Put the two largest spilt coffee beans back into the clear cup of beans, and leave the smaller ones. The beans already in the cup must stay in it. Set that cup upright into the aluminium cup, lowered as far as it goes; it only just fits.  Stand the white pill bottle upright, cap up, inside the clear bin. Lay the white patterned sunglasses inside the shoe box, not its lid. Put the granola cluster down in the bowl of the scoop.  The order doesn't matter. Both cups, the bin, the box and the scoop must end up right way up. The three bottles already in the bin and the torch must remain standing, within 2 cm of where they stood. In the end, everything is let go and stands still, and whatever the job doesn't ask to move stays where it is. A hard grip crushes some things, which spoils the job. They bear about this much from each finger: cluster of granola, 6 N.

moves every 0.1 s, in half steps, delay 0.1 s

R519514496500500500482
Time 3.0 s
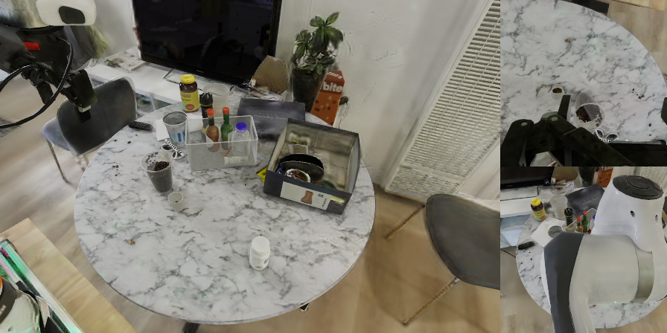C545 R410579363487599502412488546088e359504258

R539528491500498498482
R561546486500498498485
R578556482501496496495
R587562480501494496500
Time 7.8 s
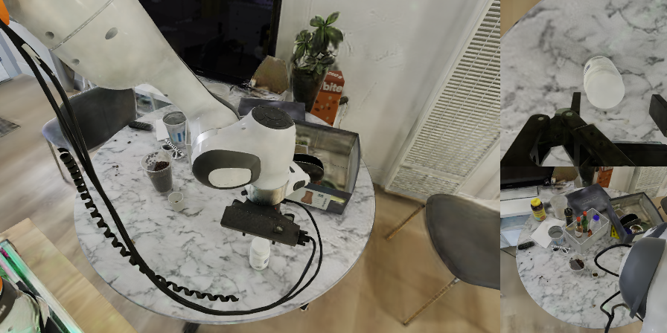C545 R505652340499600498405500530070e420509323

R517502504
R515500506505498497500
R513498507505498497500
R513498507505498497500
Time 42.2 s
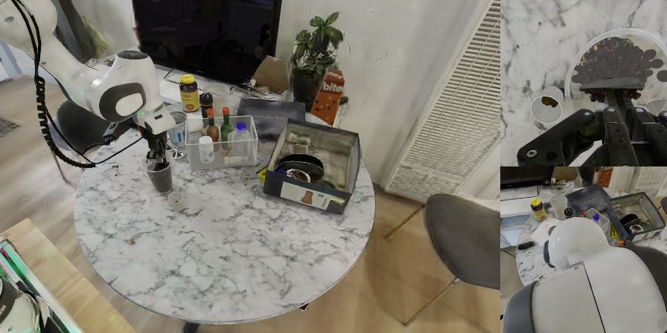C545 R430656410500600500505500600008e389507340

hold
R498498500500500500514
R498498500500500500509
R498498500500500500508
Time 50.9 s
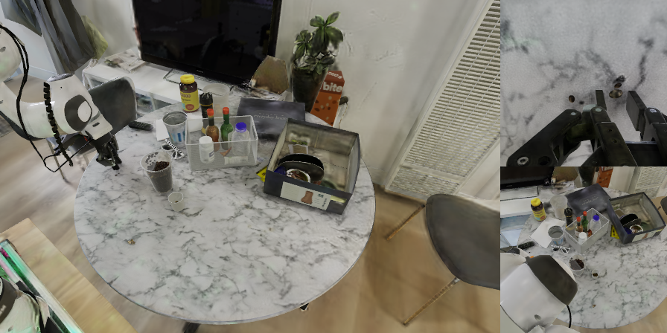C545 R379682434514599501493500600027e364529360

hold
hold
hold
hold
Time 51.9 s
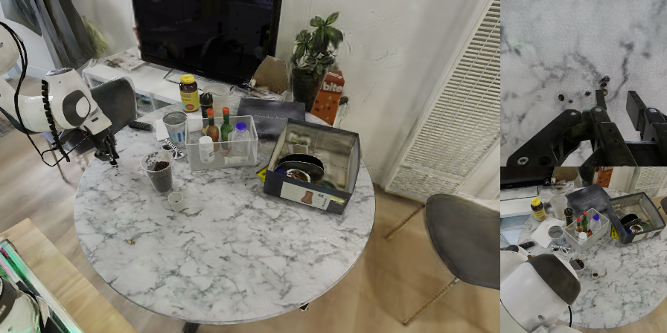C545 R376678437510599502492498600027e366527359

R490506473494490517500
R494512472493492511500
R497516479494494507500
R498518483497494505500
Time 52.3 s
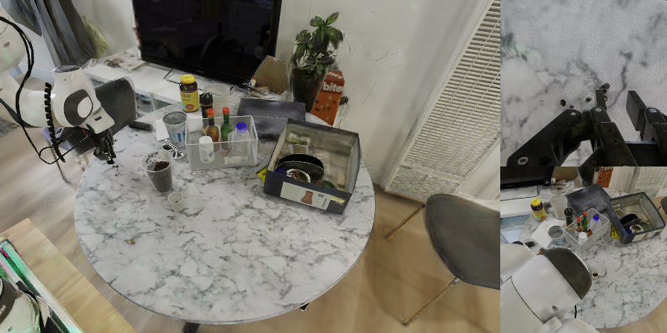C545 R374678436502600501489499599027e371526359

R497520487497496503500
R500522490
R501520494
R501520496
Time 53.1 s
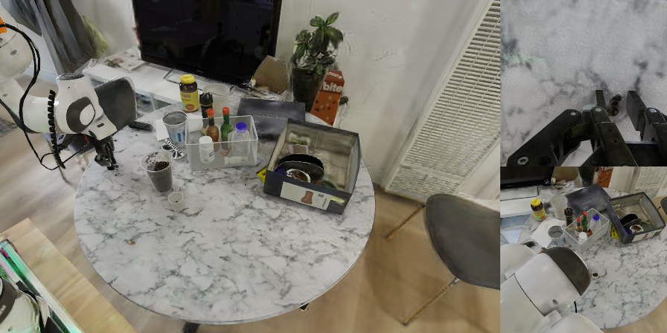C545 R374683434500600500488500599027e372528361

hold
hold
hold
hold
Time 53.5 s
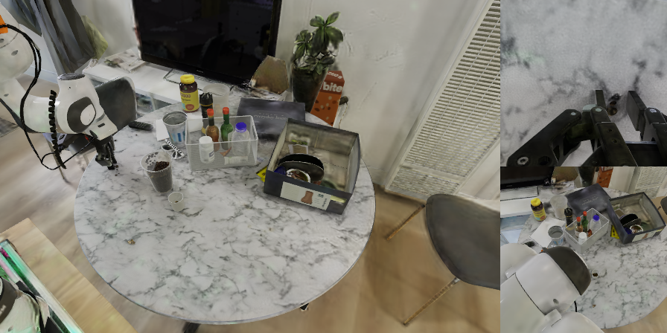C545 R374683434500600500488500599027e372528361

hold
hold
hold
hold
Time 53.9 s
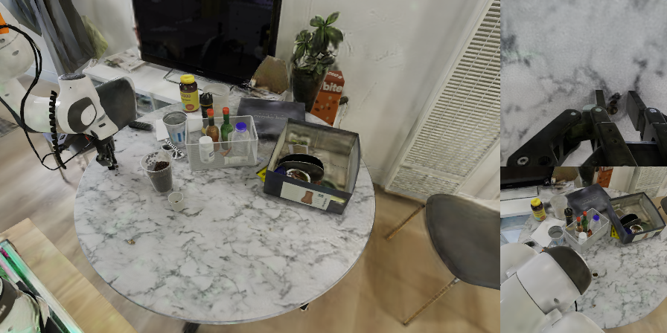C545 R374683434500600500487500599027e373529361

hold
R500504500
R500506500
R500506500
R500504500
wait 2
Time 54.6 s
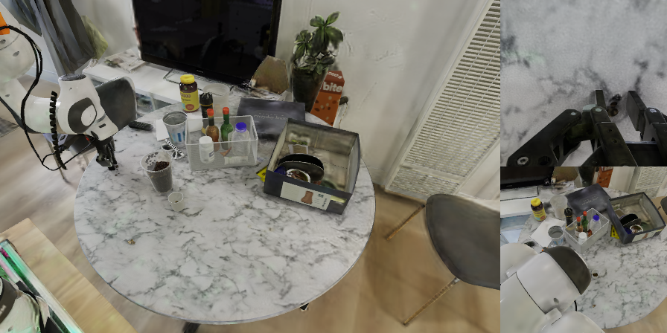C545 R374683434500600500487500599027e373529361

R500502500500500500472
R500502500500500500472
R500502498500500500476
R500504498500500500486
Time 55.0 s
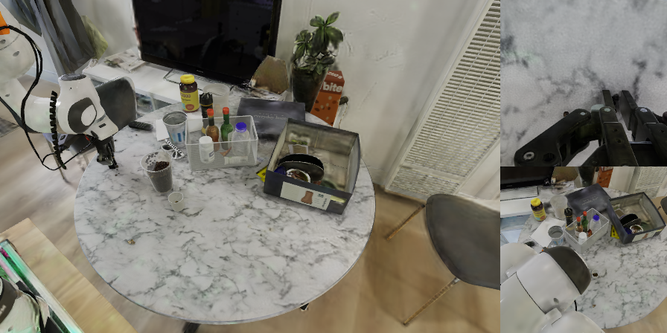C545 R374683434500600500487500599009e373529361

R501502496500500500495
R501502496
R501502496
R501502496
R501502496
R501502496
R501502496
R501502496
R501502496
R501502496
R501502496
R501502496
R501502496
R501502496
R501502496
R501502496
R501502496
R501502496
R501502496
R501502496
R501502496500500500523
R501502496500500500523
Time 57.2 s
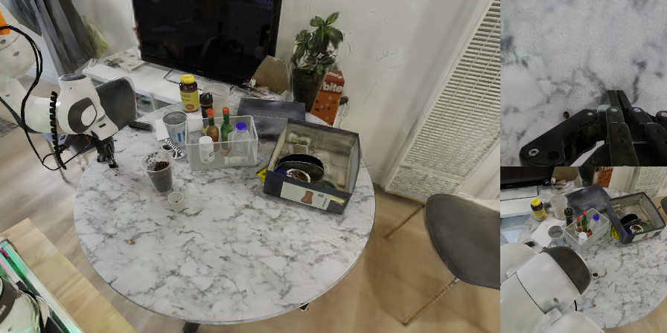C545 R374683434500600500487500599005e373529361

R501504496500500500521
R501504496500500500511
R500500500
hold
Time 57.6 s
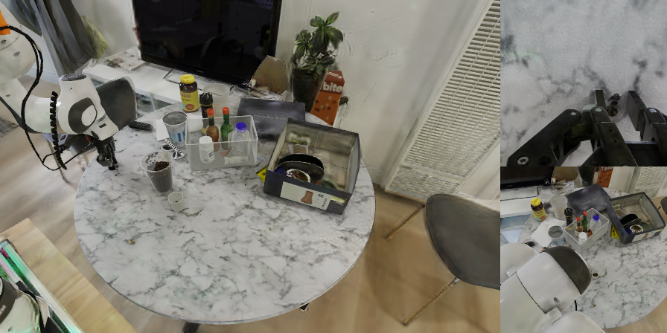C545 R374683434500600500487500599027e373529361

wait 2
R502496499500496500500
R504490499500492500500
R511490498500484500500
R516492500500480500500
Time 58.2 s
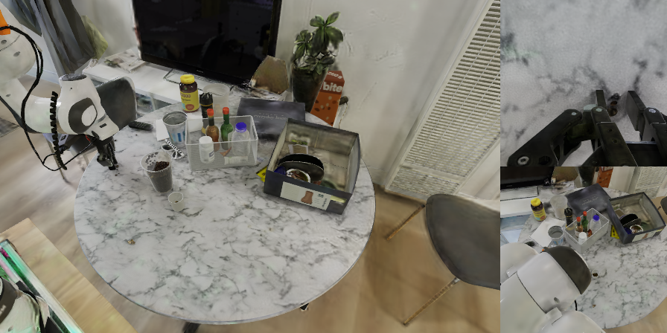C545 R374683434500600500484500599027e373529361

R521492499500476500500
R523492499499480498500
R521496499499482498500
R500500500500500500500
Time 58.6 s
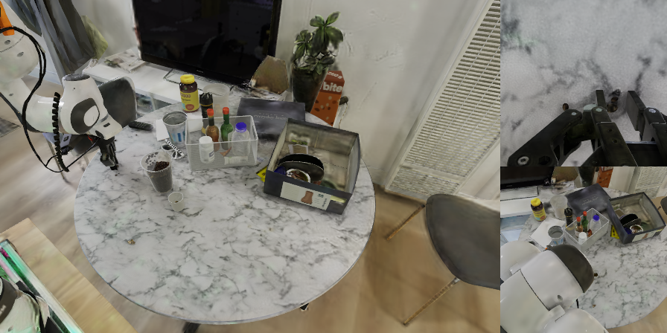C545 R375683434499600500477500597027e374529361

R500500500500500500500
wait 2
R498488500
R498476500
R502468500500500500500
R504460499500498498500
R511460498499494498500
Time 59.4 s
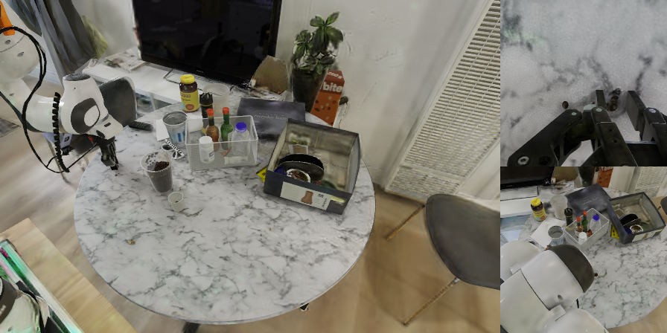C545 R376683435498600500476500597027e375529361

R517464496499490496500
R520470493497488495500
R519474490497490495500
R515474489497494497500
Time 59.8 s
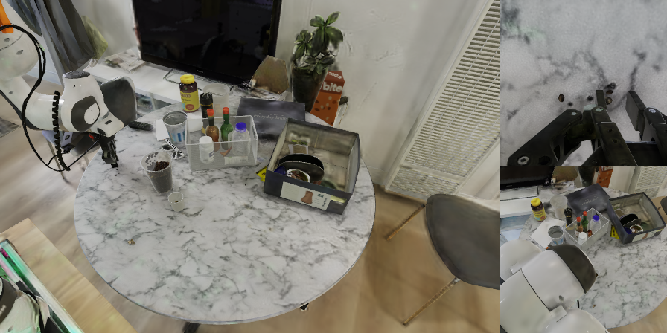C545 R376682436499600501473499596027e375528361

R511474488497496497500
R509474488497496497500
R509474490497496497500
R507476489
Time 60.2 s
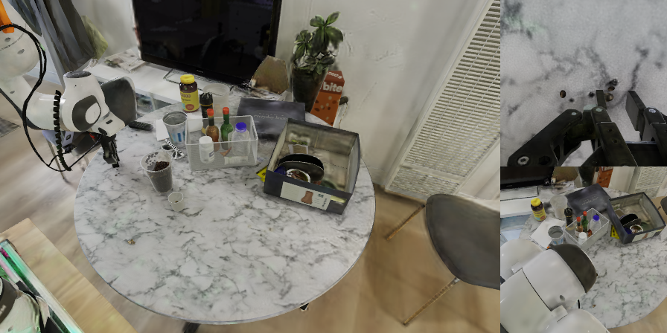C545 R377681436499600501472499596027e375528360

R506482491
R504490493
R501498496
hold
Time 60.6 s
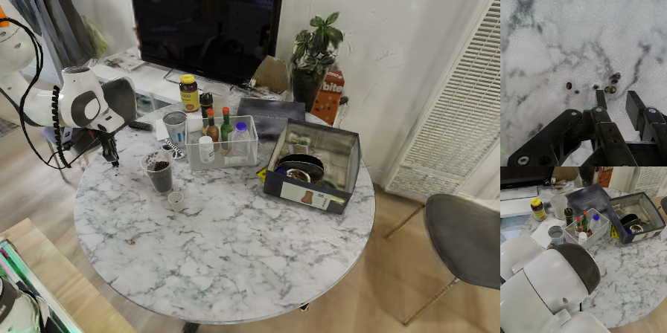C545 R378678434500600500470500596027e376525359

R498504501
R498504501
R499504504
R499504504
R499504504
R499504504
R499504504
R499504504
R499504504
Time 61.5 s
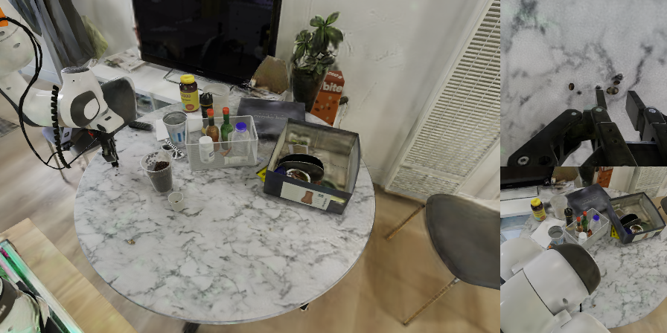C545 R378678434500600499470501596027e375525359

R501504504
R501504504
R501504504
R501502504
R499502506
R499502506
R499500504
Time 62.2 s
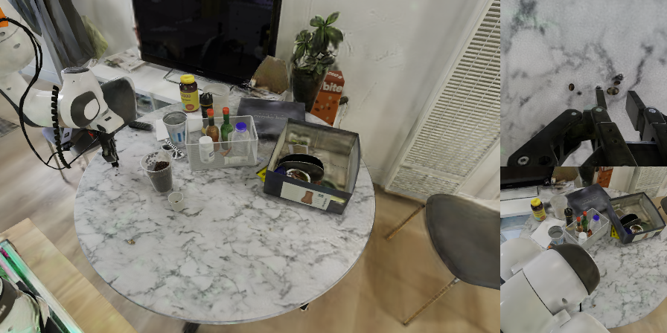C545 R378678434500600499471501596027e375525359

hold
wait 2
R500508500
R500516500
R500520500500502500500
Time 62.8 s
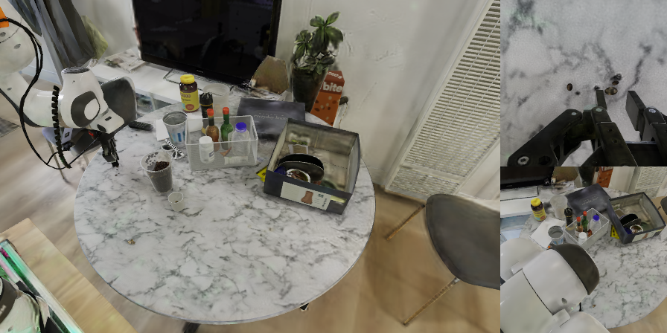C545 R378679434500600499471501596027e375526359

R500520502
R498520501502504500500
R497518503
R498520501
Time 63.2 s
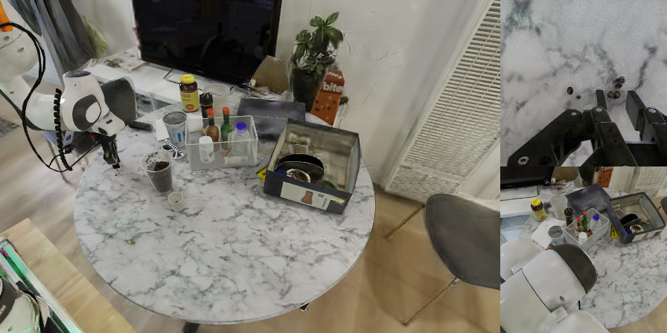C545 R378682434501600499472501596027e375528360

R496514501
R495510503
R495504503
R495502503
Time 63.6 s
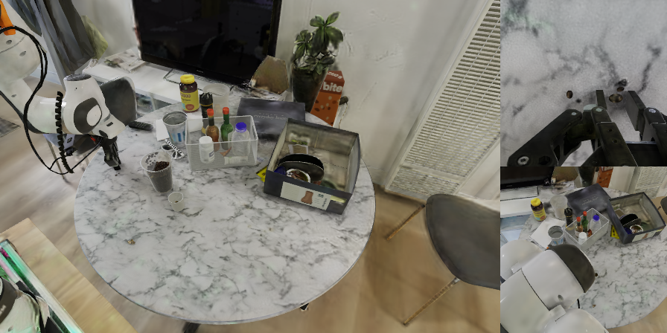C545 R378683434501600500472500596027e375529361

R496502501
R496502501
R496502501
R496502499
R496502499
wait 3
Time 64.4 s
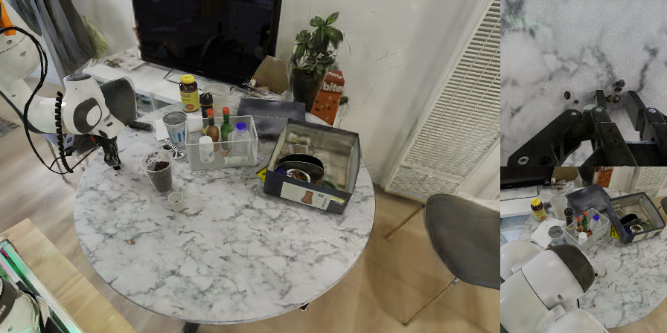C545 R378683435500600500473500596027e375529361

hold
hold
R500502498498500500474
R500502498498500500473
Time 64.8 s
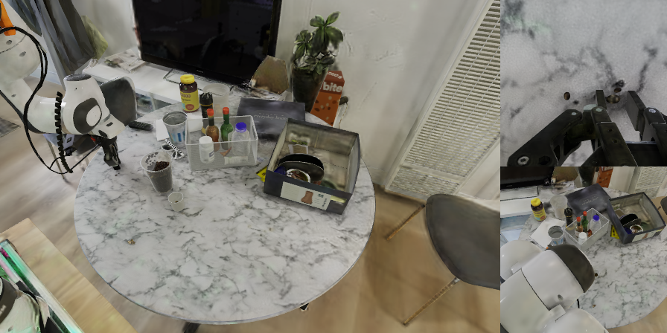C545 R378683435500600500473500596025e375529361

R500498498498500500477
R501498496498500500487
R501498496498500500490
R501498496498500500490
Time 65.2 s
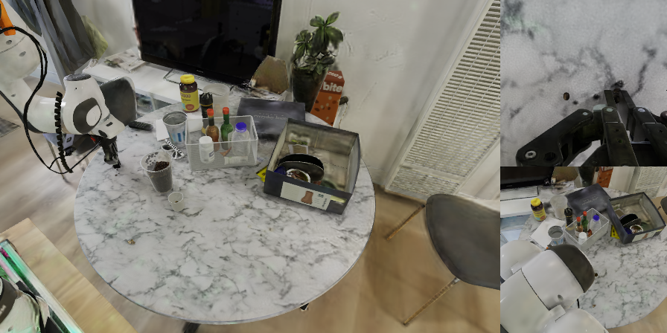C545 R378683435500600500473500596011e375529361

R501498496498500500490
R501498496
R501498496
R501498496
R501498496
R501498496
R501498496
R501498496
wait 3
R502478499
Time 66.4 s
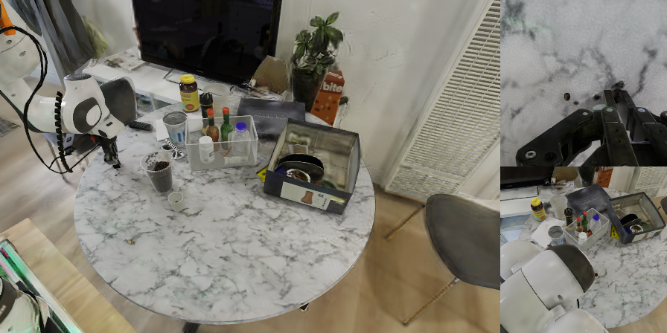C545 R378683434500600500473500596011e375529361

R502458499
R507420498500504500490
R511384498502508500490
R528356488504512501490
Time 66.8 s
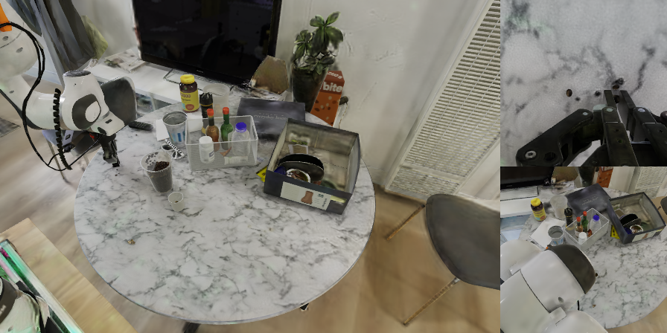C545 R378680435500600498474502596011e375526359

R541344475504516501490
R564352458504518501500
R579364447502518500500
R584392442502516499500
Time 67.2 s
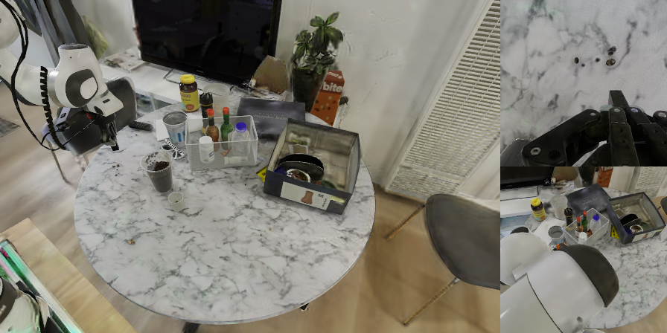C545 R384660434500600499481501598000e377515350

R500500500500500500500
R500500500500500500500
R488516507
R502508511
